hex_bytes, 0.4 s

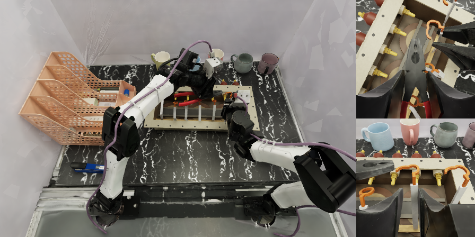R 199 677 480, 4 6 100, 100 1 -4, 23. L 117 645 507, 80 56 22, 35 -14 -93, 31. Camera 847, -2 86 51, 100 2 0

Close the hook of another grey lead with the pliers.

8037FA8088058097FFBF17FD80780C800800800F46
